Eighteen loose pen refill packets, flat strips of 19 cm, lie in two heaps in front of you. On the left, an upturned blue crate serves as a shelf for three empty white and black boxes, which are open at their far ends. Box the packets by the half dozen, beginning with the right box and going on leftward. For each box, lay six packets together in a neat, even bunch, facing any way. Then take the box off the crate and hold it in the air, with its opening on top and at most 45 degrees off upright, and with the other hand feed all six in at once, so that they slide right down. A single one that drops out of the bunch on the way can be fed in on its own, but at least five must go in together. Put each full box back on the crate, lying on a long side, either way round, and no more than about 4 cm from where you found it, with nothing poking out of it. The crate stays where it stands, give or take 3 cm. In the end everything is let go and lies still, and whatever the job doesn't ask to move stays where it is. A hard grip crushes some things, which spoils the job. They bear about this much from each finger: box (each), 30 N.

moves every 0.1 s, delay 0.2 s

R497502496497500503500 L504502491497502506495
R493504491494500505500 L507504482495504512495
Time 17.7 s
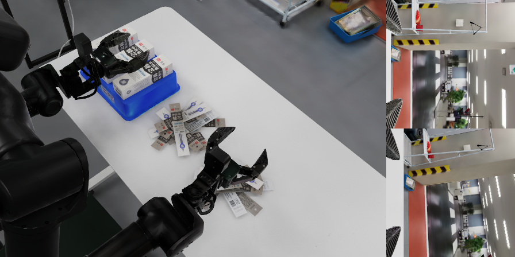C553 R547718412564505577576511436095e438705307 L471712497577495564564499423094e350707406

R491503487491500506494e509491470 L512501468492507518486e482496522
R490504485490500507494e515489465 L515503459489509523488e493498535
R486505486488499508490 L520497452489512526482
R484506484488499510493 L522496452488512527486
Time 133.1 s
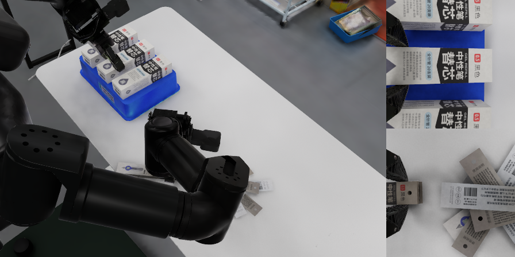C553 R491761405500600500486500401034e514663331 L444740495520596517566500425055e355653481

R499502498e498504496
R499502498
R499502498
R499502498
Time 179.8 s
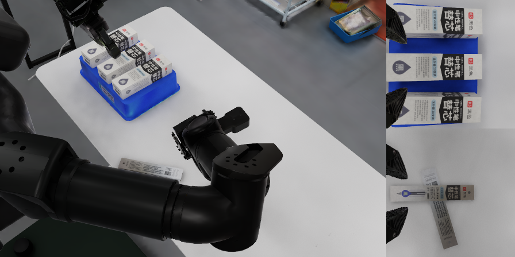C553 R518743394519598510548500412045e520632317 L442724493519597517566500425070e352656480

hold
R501510499
R500519499
R498529498498499500500
R498533498
R500531499
R501528498
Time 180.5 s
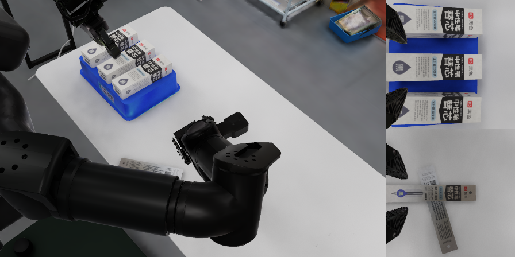C553 R519752394519598510549499413045e520635320 L442724493519597517566500425070e352656480

R502520499e499514505
R501515499e499512503
R500509500
R500505501
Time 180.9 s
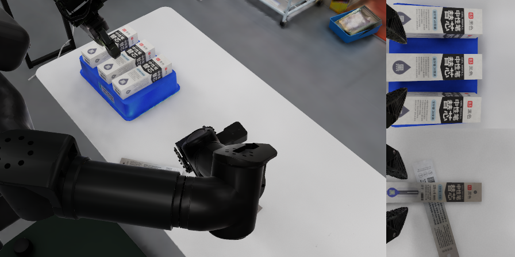C553 R520760394519598509549499413045e520639324 L442724493519597517566500425070e352656480

R500502502500500500483
R499501501500500500483
R499500501500500500486
R499500501500500500494
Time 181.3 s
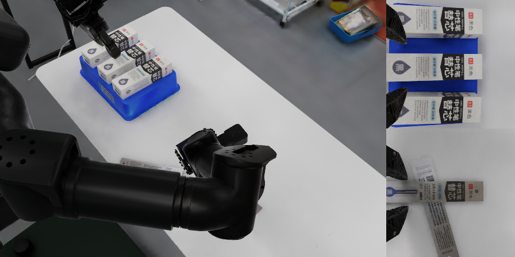C553 R520761394519598509549498413034e520640324 L442724493519597517566500425070e352656480

R499500501500500500495
R499500500500500500495
R499500500500500500505
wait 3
R500489500500501500500
R500478500500502500500
R485471508501508500500
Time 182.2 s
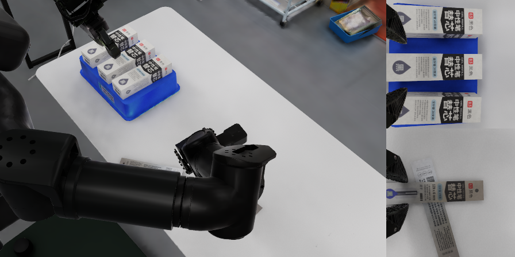C553 R519760393519598508548498413034e520640324 L442724493519597517566500425070e352656480

R470471513502514500500
R450483518502517501500
R441496519501519502500
R434502519500520502500e491539543
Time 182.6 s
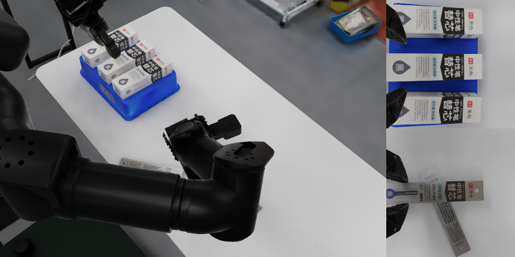C553 R511750397522597506530499405034e519642327 L442724493519597517566500425070e352656480

R435502518500520502500e485542549
R434504519501519503500
R438503518501519502500
R446503516501517501500
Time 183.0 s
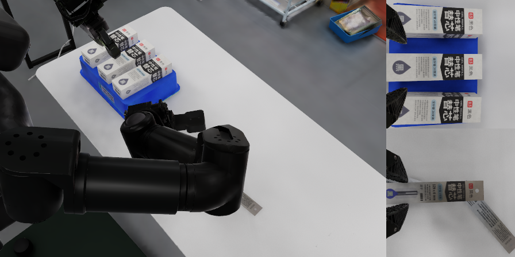C553 R487750405522598499500499400034e514654344 L442724493519597517566500425070e352656480

R453504514500514501500
R467510511500510501500e474513536
R477516509500507500500e479512524
R491516504500504499500
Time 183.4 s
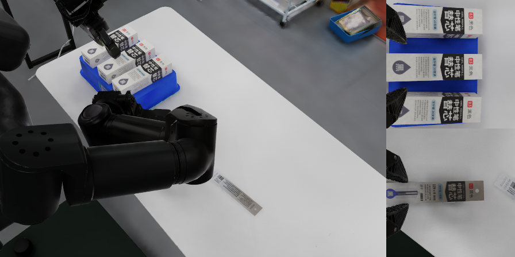C553 R468752411519598496479500402034e505663361 L442724493519597517566500425070e352656480

R496517500
R501512498
R501506499
R501502500500500500514
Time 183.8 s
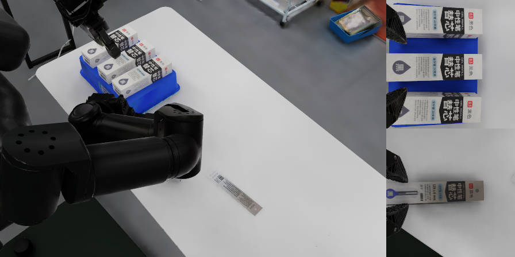C553 R466758412520598495476500403034e500667366 L442724493519597517566500425070e352656480

R501501500500500500513
R501500500500500500510e501495503
Re501495503
R502498502
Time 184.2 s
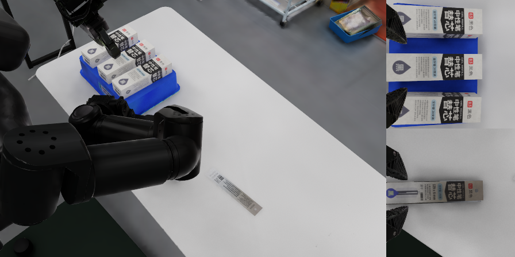C553 R465759411519598494475499403045e500668365 L442724493519597517566500425070e352656480

hold
hold
hold
hold
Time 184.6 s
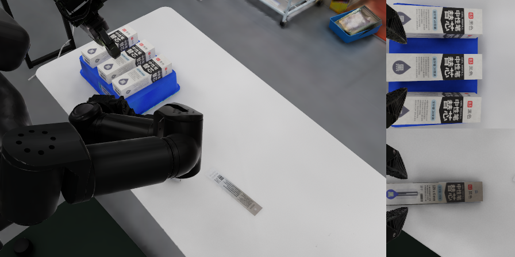C553 R466758412520598495476500403045e500667366 L442724493519597517566500425070e352656480

hold
hold
hold
R501488500
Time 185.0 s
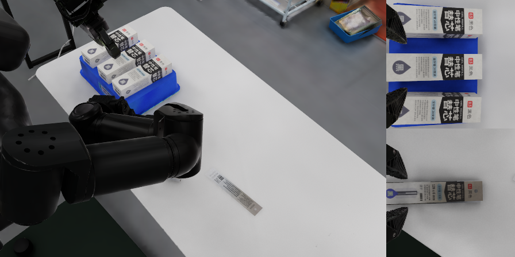C553 R466758412520598495476500403045e501666366 L442724493519597517566500425070e352656480

R502477500500502500500
R523474498500507500500
R542477495501511500500
R557484492501514499500
R559490491500514500500
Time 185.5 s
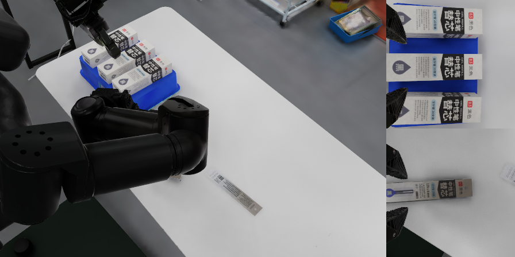C553 R474750410519598493467499405045e505661362 L442724493519597517566500425070e352656480

R562493491500515500500
R564492491501516499500
R561493491501516500500
R560493491501515500500
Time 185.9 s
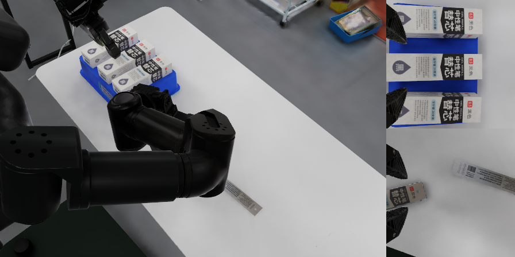C553 R498747405518598489449499414045e513657348 L442724493519597517566500425070e352656480

R553494492500513500500
R547495492500512500500
R539496495500510499500
R533496496501508499500
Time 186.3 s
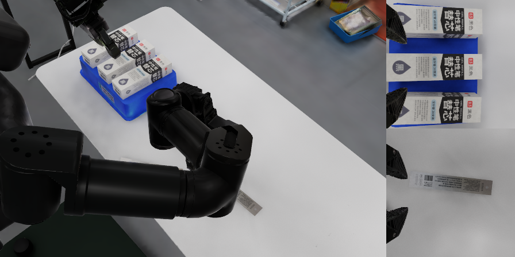C553 R519744401515598486434499425045e516654339 L442724493519597517566500425070e352656480

R517498498500504500500e500503494
R507499499e499504496
R499502500
hold
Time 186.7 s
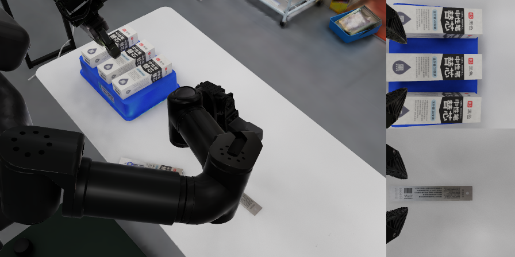C553 R528743400515598485429500429045e517654336 L442724493519597517566500425070e352656480

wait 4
R504509495
R509517491501500500500
R514526484
R515530482501501500500
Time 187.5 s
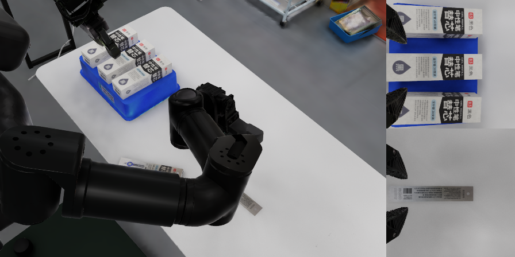C553 R529746399515598486430501429045e516656334 L442724493519597517566500425070e352656480

R512529483
R509527486e493518489
R505520492e493517494
R502517493
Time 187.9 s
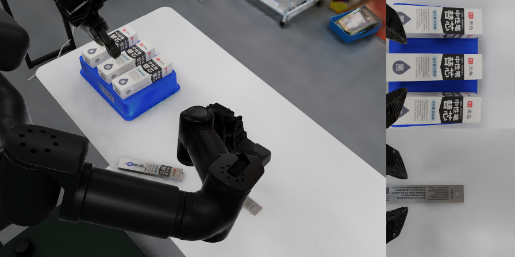C553 R535758393516598487430502429045e514661329 L442724493519597517566500425070e352656480

R501510498
R500505500
R499501500500500500482
R499500500500500500482
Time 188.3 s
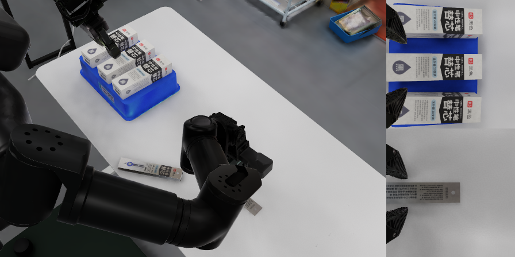C553 R535762392515598486429501429045e513664328 L442724493519597517566500425070e352656480

R500500500500500500486
R501501500500500499494
R501501500500500499495
R500501500500500500495
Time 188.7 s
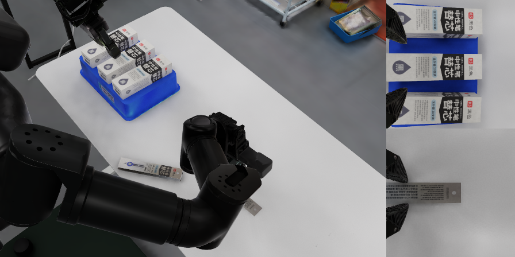C553 R535761392515598486429501430034e513664329 L442724493519597517566500425070e352656480

R500501499500500500505
hold
R499488499500499500500
R499476499
R485468506500494499500
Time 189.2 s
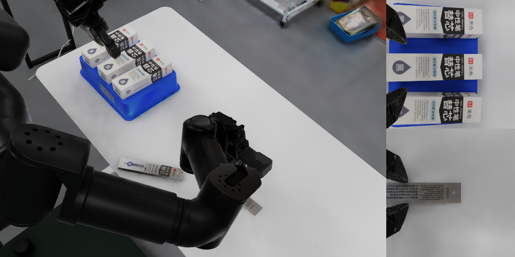C553 R535760392515598486429501429034e514663328 L442724493519597517566500425070e352656480

R469467511500489500500
R449482516500485501500
R443493518501484500500
R434501517500483501500
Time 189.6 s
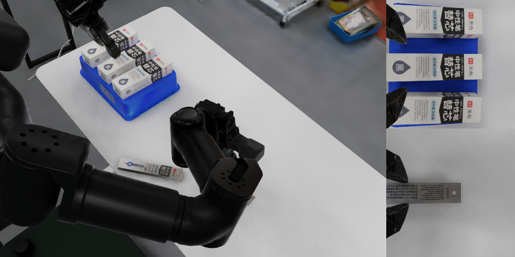C553 R524749396517598488438501421034e515660330 L442724493519597517566500425070e352656480

R435501516499483501500
R437501516499483501500e495497540
R438500517500483500500e492495544
R447499515500485499500
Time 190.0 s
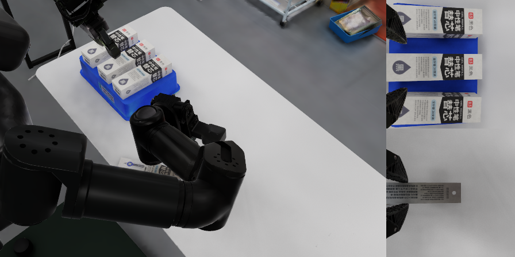C553 R495750404518598493460500408034e512661342 L442724493519597517566500425070e352656480

R451501513499487500500
R464508509499490500500
R474514507500493500500
R488518501500497500500e493504512
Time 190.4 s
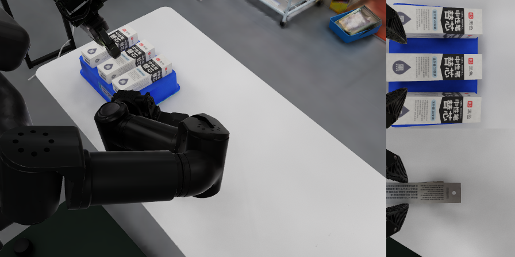C553 R478750409519598495475500403034e509662354 L442724493519597517566500425070e352656480

R495518499e496502507
R502510499
R502505499
R500502498499500500514
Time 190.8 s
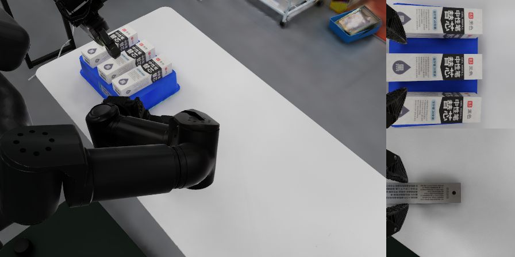C553 R475756410519598496478501402034e507663358 L442724493519597517566500425070e352656480

R500501499499500500513
R500500499500500500510
hold
hold
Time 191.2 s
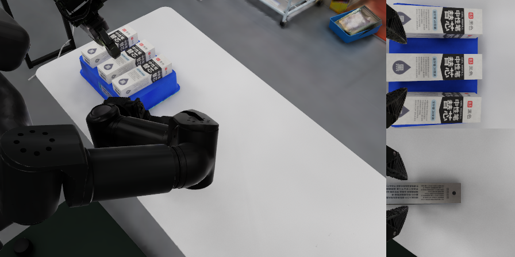C553 R475757410519598496478500402045e506664358 L442724493519597517566500425070e352656480

hold
hold
R507494500500500502500 L495501507
R513487500501500504500 L489502514
R525487498502501508500 L480503524
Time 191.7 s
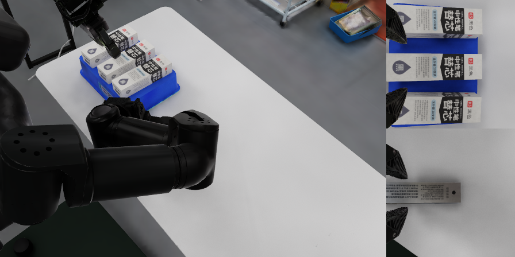C553 R476757409518598495478499402045e508663354 L441724493519597517566500425070e351655480

R530492495503500512500 L476504528
R531495494503502511500 L475504529
R525497495503502509500 L478503526500498500500
R513498499502501505500e501506475 L481503522
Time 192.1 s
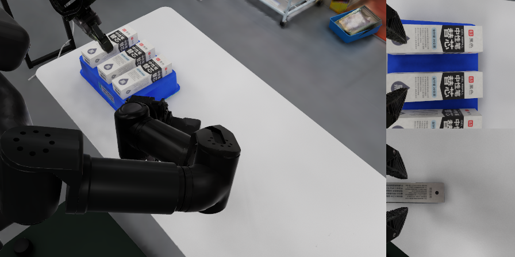C553 R486753407504600498479499402045e514660341 L433726503519597517566500425070e347653480

R506499500e497510487 L483503519
R498501500 L491502510
L497500504
hold
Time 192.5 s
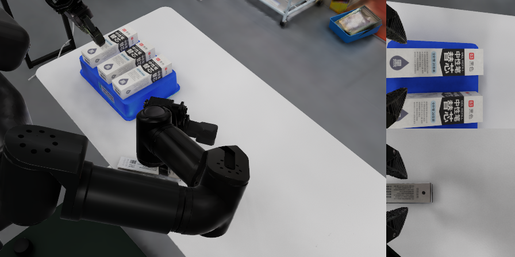C553 R489753406500600500478500402045e515660333 L427727511519597517567500426070e345652479

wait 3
R504507499500500500505 L503511502
R508514498500500500505 L505522504
R507519497 L503529501
R503520497 L501530498
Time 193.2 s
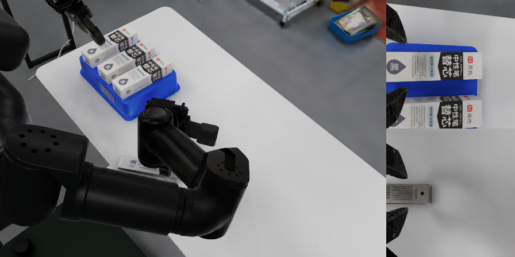C553 R491755407500600501478501402049e514662332 L428730512519597518567500426070e345653479

R499517497e494514498 L499526497
R498513498e494514497 L499520497
R497507499500500501472 L500510499500500500479
R498502500500500500472 L500504498500500500479
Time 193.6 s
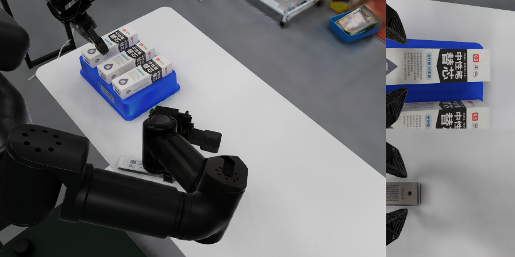C553 R492762406500600500478500402050e513665331 L428740512519597517567500426070e347656479

R500499501500500500478 L500501498500500500483
R500501501500500500489 L500501499500500500494
R500501500500500500489 L499501500500500500495
R500501500500500500489 L499501500500500500495
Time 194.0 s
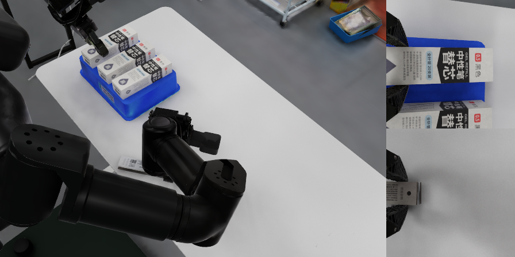C553 R492762406500600500478500402034e512666331 L429740512519597517567500426055e347656478

L499501500500500500495
R500489501501498496490 L499489500501500499505
R501477501503495492490 L499477500
R503458507505491488490 L503457501504500496500
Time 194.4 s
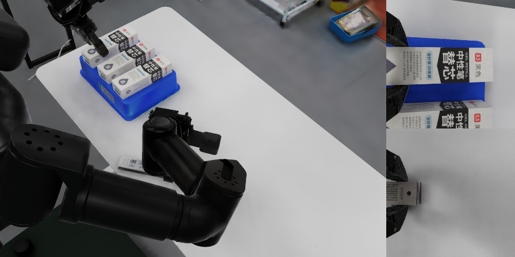C553 R492761406502600500478501402034e513664331 L428740511520597517567500426055e345655478

R509448512505490485490 L507444501506500494500
R514440520506488483490 L527452490511499489500
R516438524507487482490 L547467479514499485500
R518437526507487481490 L555485463514502485500
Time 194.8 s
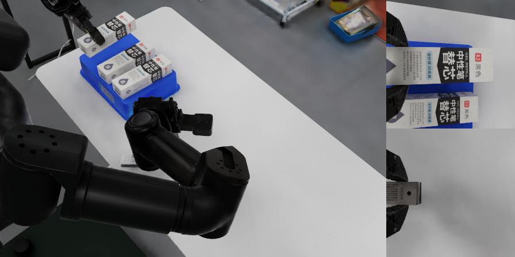C553 R496742410522597508493510401034e516656334 L433721511527592527569501427055e341652478

R518437525507487480490e508453519 L556492462514502485500
R519437525507487480490e506450517 L560496458513502484500
R521435525507486479490 L559499457513501485500e527547491
R520436525507486479490 L559499456512501485500e534553486
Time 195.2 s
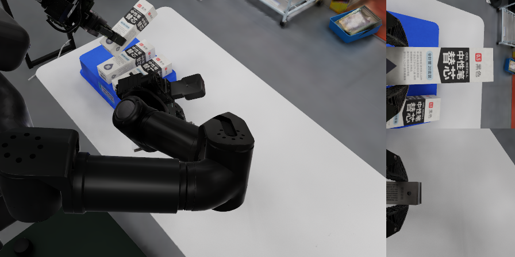C553 R503717420545587523515518403034e519642339 L455715500547575547569502428055e343659476

R520437525507487479490 L560498457511501484500
R520437524507487479490e498456498 L554504460514501483500
R520436524507487479490e496455493 L549511461516501482500
R520434524508487479490 L535526462515501483500
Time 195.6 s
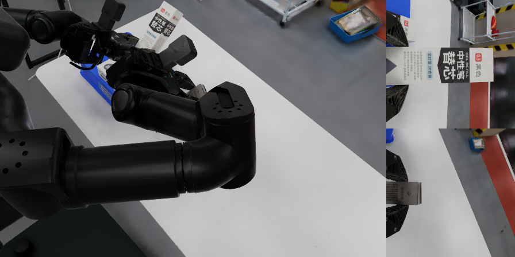C553 R511693430561568541539520410034e519626339 L479712486562549562570502428055e355677469

R521435523508488480490 L526532468515500483500
R520436523507488480490 L518537472514500485500
R520436524507489480490 L517534475514500485500
R513441531507490481490 L517527476512499488500e527527456
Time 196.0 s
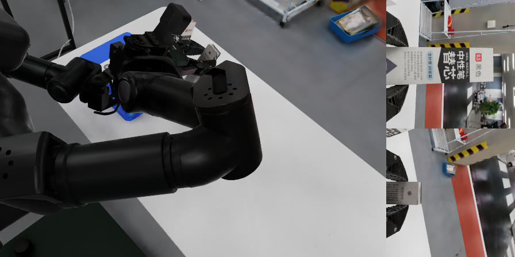C553 R519668440567544559560514421034e517613335 L491719475571514569570500429055e365693454

R505446539506490482490 L520522475510499491500e533522457
R491465545504492487490 L520513478506500493500
R482479547504495491490 L517506484504500496500
R476493543502496494490 L510501491
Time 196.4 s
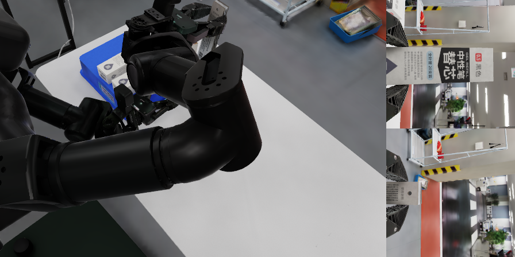C553 R521648455567523571572504431034e515606338 L499727465571492570570499429055e374702440

R477500536501498497490 L505499497
R481501528501499498490 L502499501
R484501523501498499490 L502498500
R491501513 L502498499
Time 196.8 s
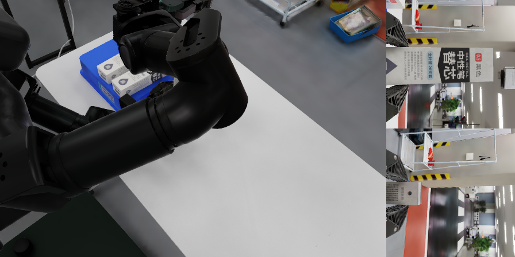C553 R512646470565517574575500434034e511605352 L501727463571490570570500429055e379703436

R497500504 L502497499
L501498500
hold
hold
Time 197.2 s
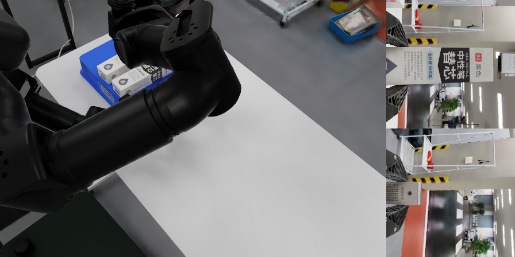C553 R511646473564517575576500435034e510606356 L501727463571490570570499429055e379703436

hold
R499508499
R498517497
R497535495
R495547494
R495555493
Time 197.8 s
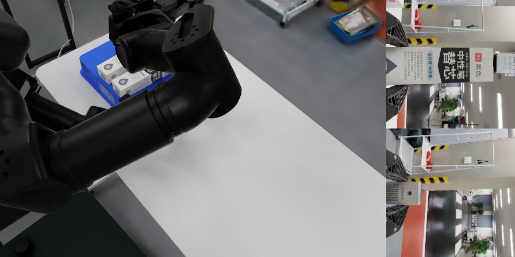C553 R510651472564515575576501435034e510610358 L501727463571490570570499429055e379703436

R495556493
R495554494
R496553494
R497546494e501538505
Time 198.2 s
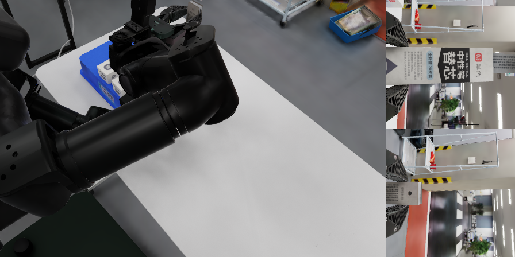C553 R507671470564515575576501435034e510621363 L501727463571490570570499429055e379703436

R497539494e502537501
R498529496
R499522497
R499511499500501500515
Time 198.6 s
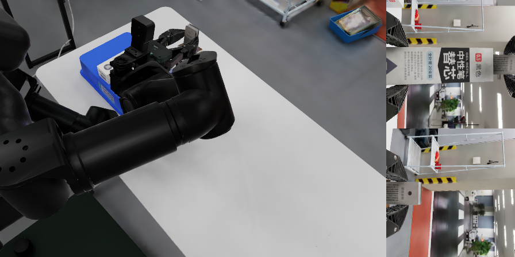C553 R506686468564516575576501435034e510632365 L501727463571490570570499429055e379703436

R500505499499501500515
R499500500500500500512e502506496
R500499500500500499506e503506495
hold
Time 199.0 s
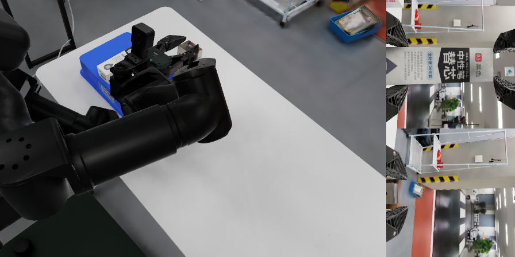C553 R506688468565516574575500434046e510636365 L501727463571490570570499429055e379703436

hold
hold
hold
hold
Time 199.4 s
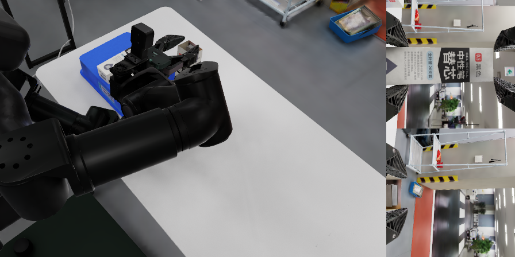C553 R506688468565516574575500434048e511637365 L501727463571490570570499429055e379703436

hold
hold
hold
hold
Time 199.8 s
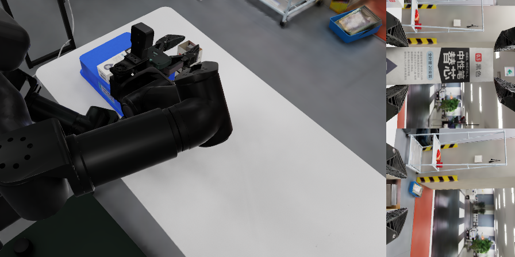C553 R506688468565516574575500434048e511637364 L501727463571490570570499429055e379703436

hold
hold
R507492495
R513484490
